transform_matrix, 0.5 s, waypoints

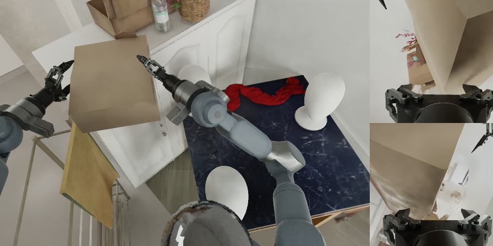R 637 69 581, 85 53 -5, -18 36 91, 100. L 666 310 579, 85 -52 -13, 8 36 -93, 100. Camera -8 8 1117, 58 -4 -82, -17 -98 -8
right matrix: -0.504 -0.179 0.845 0.637 0.765 0.362 0.532 0.069 -0.401 0.915 -0.046 0.581; gripper: 0.100
left matrix: -0.528 0.080 0.845 0.666 -0.776 0.359 -0.519 0.310 -0.345 -0.930 -0.127 0.579; gripper: 0.100

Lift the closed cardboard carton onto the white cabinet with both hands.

right matrix: -0.550 -0.219 0.806 0.644 0.731 0.340 0.591 0.108 -0.403 0.915 -0.027 0.589; gripper: 0.095
left matrix: -0.551 0.109 0.828 0.674 -0.762 0.338 -0.552 0.301 -0.340 -0.935 -0.103 0.593; gripper: 0.095
